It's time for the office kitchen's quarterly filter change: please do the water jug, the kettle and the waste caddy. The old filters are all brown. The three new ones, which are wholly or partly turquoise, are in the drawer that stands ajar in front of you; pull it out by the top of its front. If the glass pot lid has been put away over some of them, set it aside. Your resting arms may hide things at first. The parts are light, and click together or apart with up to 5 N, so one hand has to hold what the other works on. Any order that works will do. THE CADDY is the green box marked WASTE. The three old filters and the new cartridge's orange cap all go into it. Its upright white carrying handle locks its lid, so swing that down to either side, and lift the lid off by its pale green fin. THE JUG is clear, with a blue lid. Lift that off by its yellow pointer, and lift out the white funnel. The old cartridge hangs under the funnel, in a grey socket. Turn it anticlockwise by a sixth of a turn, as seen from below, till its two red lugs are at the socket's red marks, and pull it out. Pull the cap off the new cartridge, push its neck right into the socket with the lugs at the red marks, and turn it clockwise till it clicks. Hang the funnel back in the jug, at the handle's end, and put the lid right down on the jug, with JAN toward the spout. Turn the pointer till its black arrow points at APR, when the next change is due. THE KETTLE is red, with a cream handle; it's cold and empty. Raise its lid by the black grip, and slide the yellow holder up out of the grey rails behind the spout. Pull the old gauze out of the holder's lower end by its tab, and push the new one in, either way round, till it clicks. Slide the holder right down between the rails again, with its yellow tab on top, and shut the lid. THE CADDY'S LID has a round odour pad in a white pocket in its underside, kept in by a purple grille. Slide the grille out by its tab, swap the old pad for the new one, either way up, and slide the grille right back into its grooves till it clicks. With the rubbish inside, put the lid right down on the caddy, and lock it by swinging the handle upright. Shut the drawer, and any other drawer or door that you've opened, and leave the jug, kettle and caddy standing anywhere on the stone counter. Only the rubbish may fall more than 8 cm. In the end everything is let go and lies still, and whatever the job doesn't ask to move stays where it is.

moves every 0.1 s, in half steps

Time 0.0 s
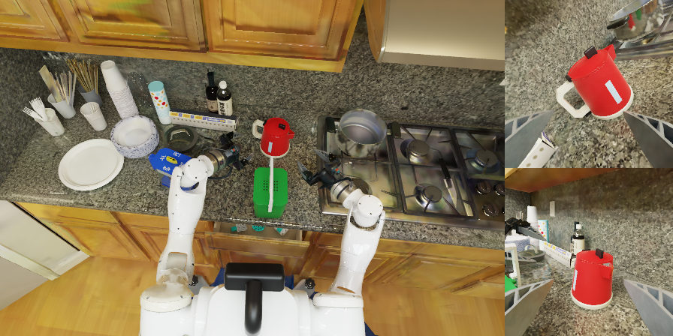C557 R554738421443508581581492558079e575766291 L500744439563534570549552430078e440756319

Le472492500
Le442484502
L496504500e430476504
L496504500e430470504
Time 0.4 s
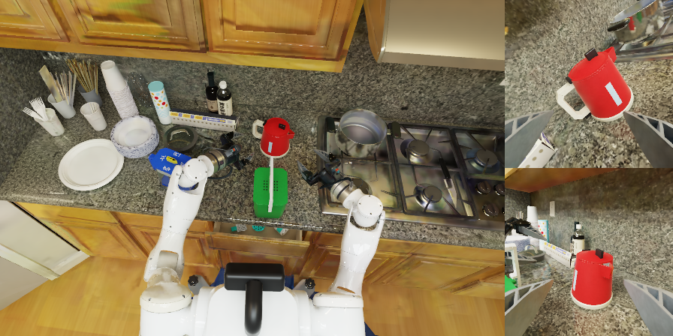C557 R554738421443508581581492558079e575766291 L500744439563533570550551430078e431753319

L496504499e434464506
L496506499e436460506
L493508502e431452507
L488510504e427442507
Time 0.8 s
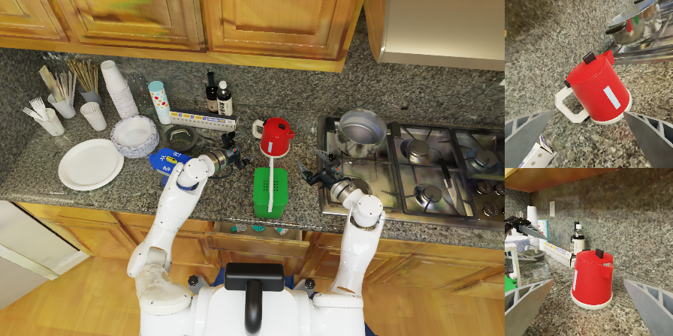C557 R554738421443508581581492558079e575766291 L502743438564533569549552430078e421746320

L486512503e427434507
L484514503e429428508
L484512503e435424508
L483512505e440420508
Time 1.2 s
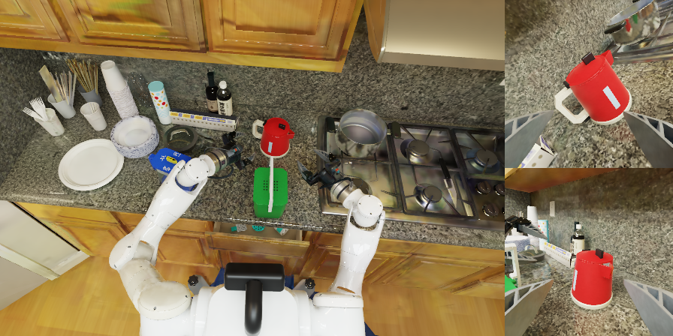C557 R554738421443508581581492558079e575766291 L502743438564533569548553430078e411736322

L482512504496494500500e443414509
L479512505496494499500e450414507
L476510506
L476512508496494499500
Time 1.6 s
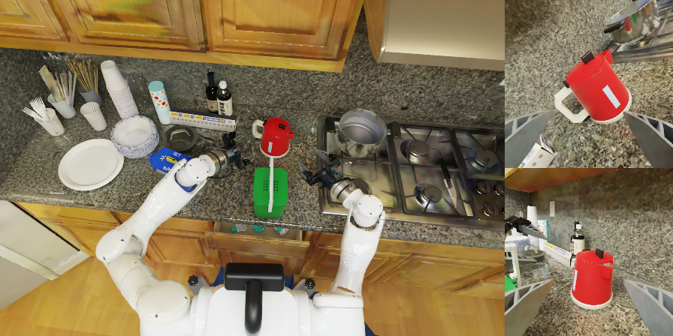C557 R554738421443508581581492558079e575766291 L501743438564534569548553430078e406727324

L483510505496494499500
L489506502
L496506499
L499508497
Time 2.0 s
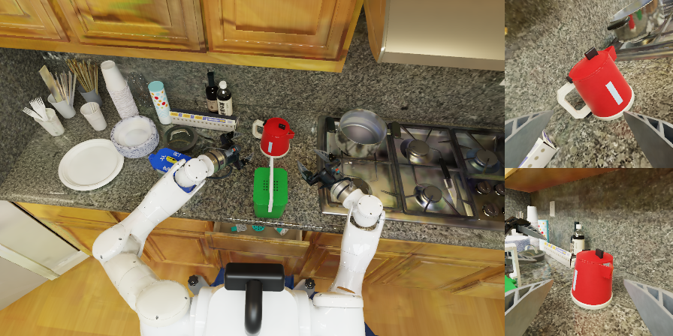C557 R554738421443508581581492558079e575766291 L500744439562534570549552431078e404725324

L498506499
hold
hold
hold
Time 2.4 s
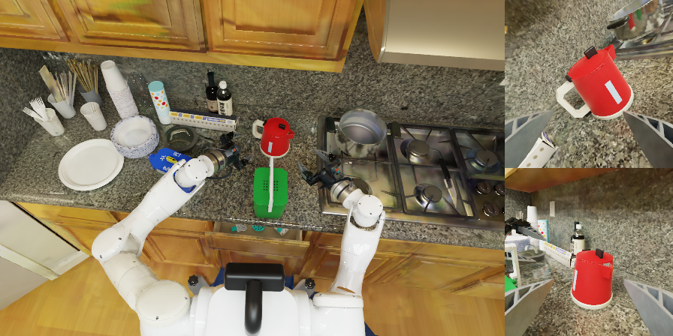C557 R554738421443508581581492558079e575765291 L500744439562534570550552430078e404724324

hold
hold
R488490487495488492500 L499502515492490493460
R476480472488478485500 L500506530482480485460
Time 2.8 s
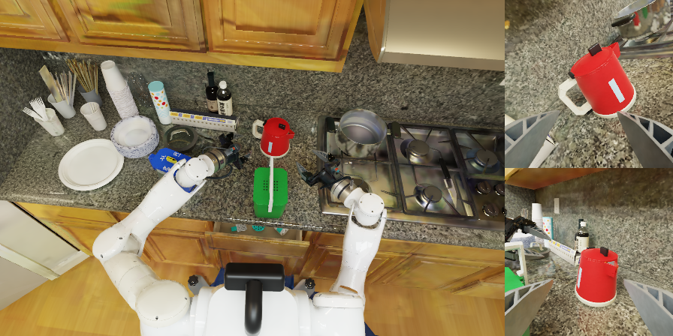C557 R552737419439512578578492563079e578764293 L499745441560536572555547431055e406725325

R475468470490474481500 L505504534479476482462
R471468468490472481500 L505504534480476480481
R472472471488472481500 L505504534482476480492
R474472471488474481500 L503508533479474482500
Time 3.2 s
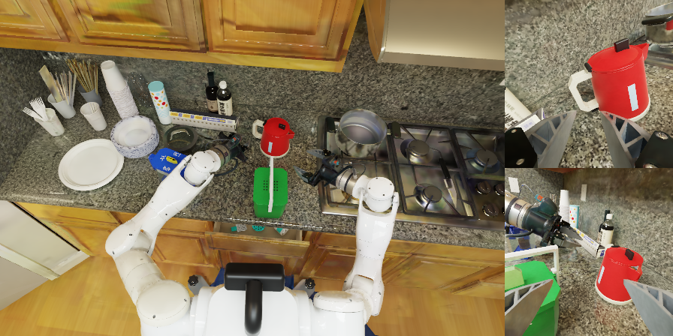C557 R546732412427528563562489577079e591754300 L498746448550539577573529438026e413728329

R474472471488474481500 L507506534479476482500
R473472469487472483500e565422532 L507504534480476480500
R473472469487472483500e561414531 L506506536483478483500
R477478470486474480500 L509508533484482486500
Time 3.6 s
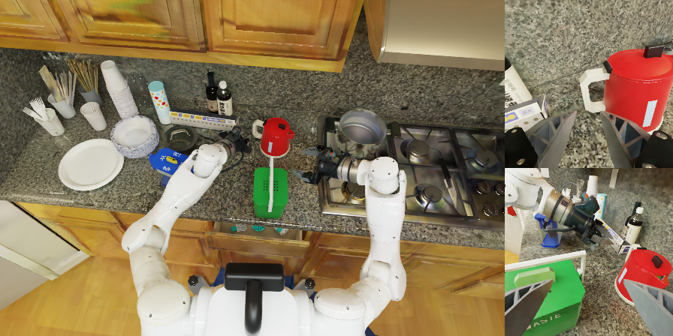C557 R541726405421542544544490589079e602739307 L498748456542545579585512448026e422731333

R471474468488474481500 L510510531486484486500
R473472469488474481500 L509504533490486488500
R473472469488474481500e526402535 L512508526492492493500e525484518
R473472469488474481500e532382524 L511508521495496496500e515480516
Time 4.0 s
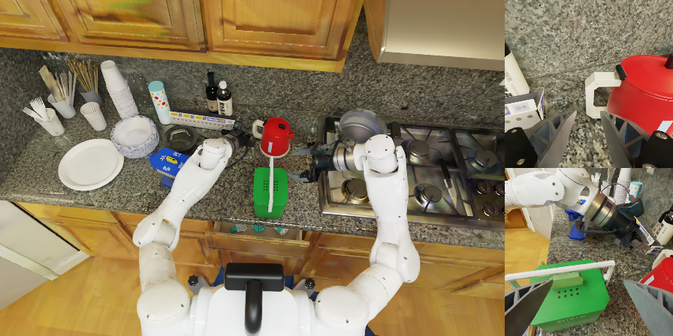C557 R534720397420555523524494597079e606722315 L500750462539548579589502455026e429731337

R475488476490478481500 L510510521
R474500484491484484500 L511512521498498499500
R470504483491484488500 L512512519498498499500
R471506485493486489500 L512510519499498497500
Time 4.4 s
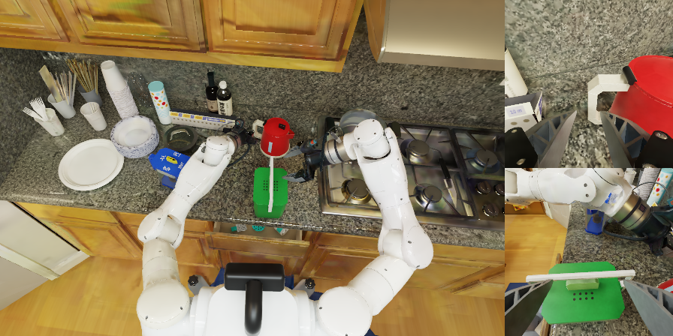C557 R528719393424564510511498599079e608707319 L501752466538548579590501457026e433729339

R483506494496492492500 L509506510
R486508497499496497500 L506502502
R485512499499498497500e502478501
R487510500e503472497
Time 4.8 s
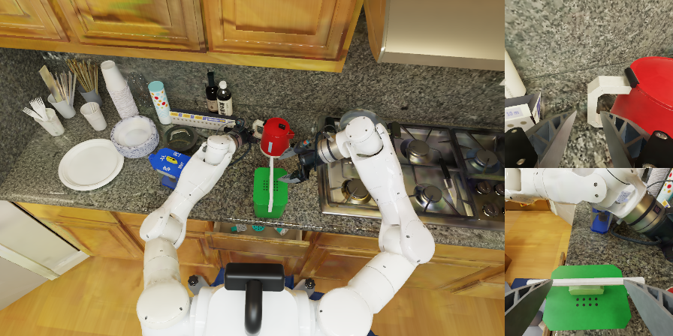C557 R525721392425566506508499600079e607703321 L502753467538548579590500457026e434728340

R494512500
R491510501
R488510498498498499500 Le495490502
R488510498e499484502 Le494488504
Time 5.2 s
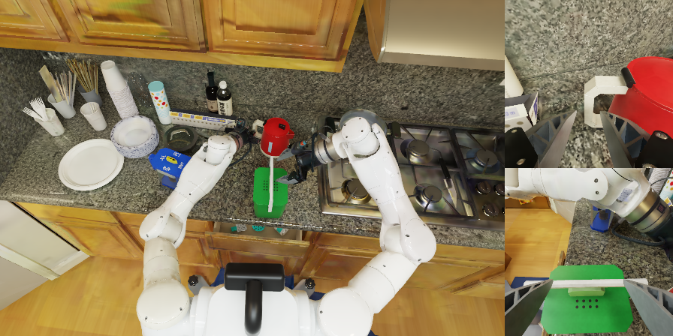C557 R523723392425566505507500600079e607701321 L503753467538548579590500457026e434728340

R487512500e501480498 L496500500
R493514502
R494508500
hold
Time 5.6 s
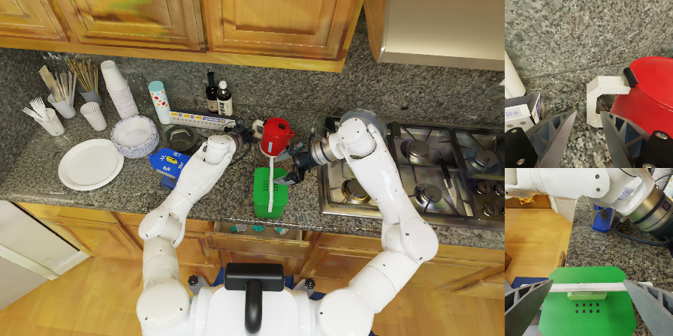C557 R522724393426567505507500600079e607699320 L502753467538548579590500457026e433727340

hold
hold
hold
hold
R484518498500498500500 L505508510
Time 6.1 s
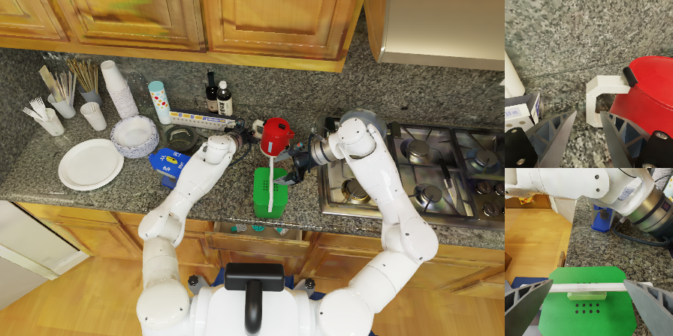C557 R521725393426567506507500600079e607700321 L502753467538548579590500457026e434727340

R469536497 L510514519
R474544495 L514518520
R489544496 L516516521
R516534497500498496500e507496492 L512514519
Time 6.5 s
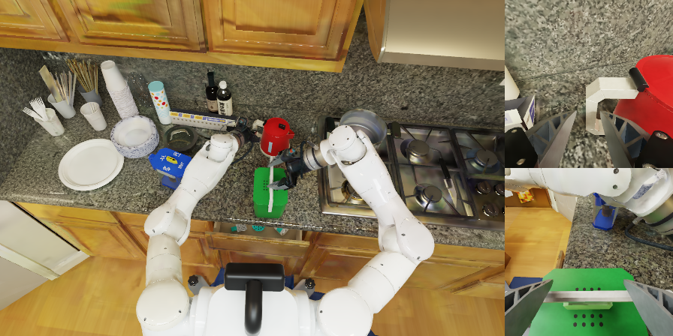C557 R517733392426567504506500600079e607702321 L504756471538548579590500457026e438725342

R539526497498498493500e511486487 L510512519
R551524502499502487500 L509510516
R549530501499502480500 L509510512
R541526498499500480500 L509508512
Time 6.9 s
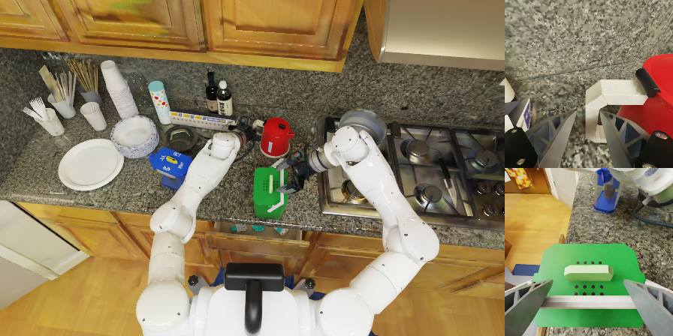C557 R525738391433574503505500600079e608699319 L506758474538548579590500457026e443723343

R537522499499500480500 L509508512
R534524500500502483500 L506504507
R530522500499502487500e504474495 L504504501
R526522499498500489500e502472494 L500502500
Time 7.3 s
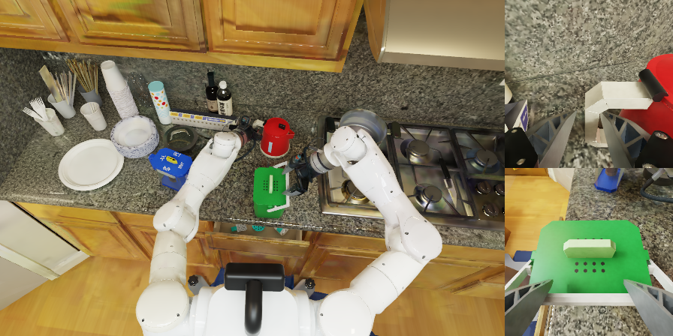C557 R531743391441581503505500600079e608696319 L507759475538548579590500457026e445722344

R527520501500500489500
R518512502500502494500
R515510501500502494500
R513510500500500494500
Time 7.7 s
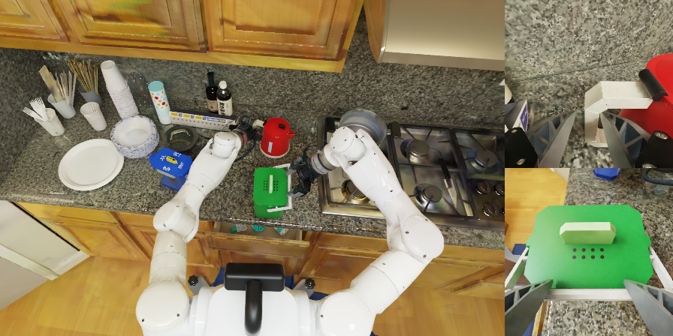C557 R534746391446584503506500600079e608694319 L507759475538548579590500457026e445722344

R513510500500500494500
R511510500e500478496
R511510498500500496500e500476496
R517514500499500491500
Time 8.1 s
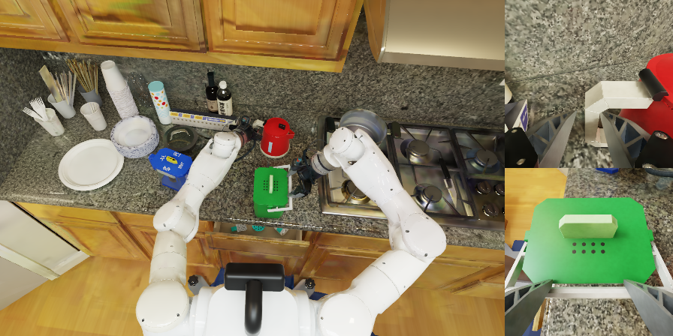C557 R536747391448585503505500600079e608691318 L507759475538548579590500457026e445722344

R513512500500500494500
R510510502
R508510501
R510512502
R510512502
R510512502
R510512502
R510512502
R510510502
R510510502
R511512500
R509512499
R508512501
R508510501
R508510501
R508482501 L500500500500500500474
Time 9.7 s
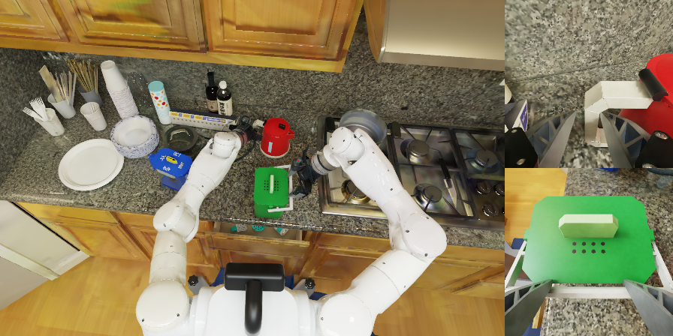C557 R536747391449586503505500600079e608690319 L507759475538548579590500457020e445722344

R506454500 L500500500500500500474
R484452503 L499500502500500500487
R468468505 L499500502500500500488
R461482503501500503500 L500500500500500500488
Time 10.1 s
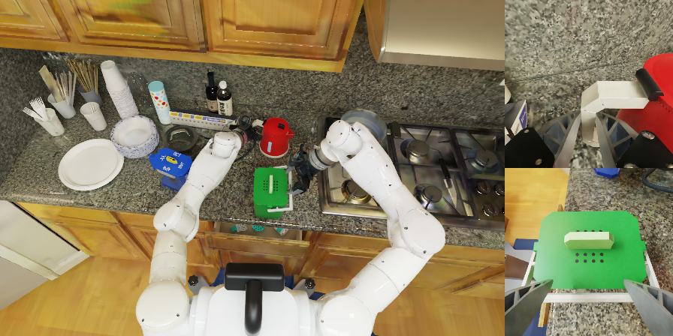C557 R533740391450587503506500600079e606687320 L507759475538548579590500457013e445722344

R458482504e489478507
R461494503e489480507
R470508502502500501500
R477518500
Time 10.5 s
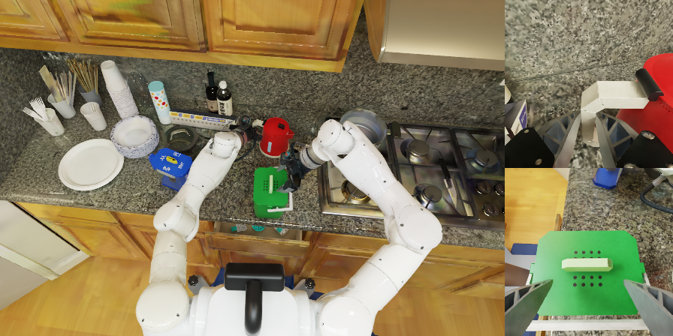C557 R525739392448586504506499600079e604685322 L507759475538548579590500457013e445722344

R479520499
R483520500
R485518499
R492512499e497492501
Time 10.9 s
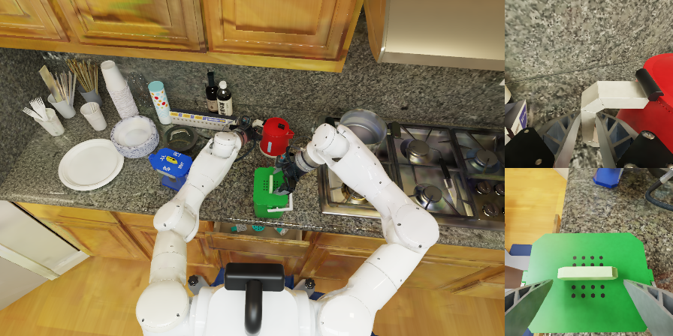C557 R522743392448585504506499600079e603687323 L507759475538548579590500457013e445722344

R494510500e496490500
R495512502
R496508500
R494508498
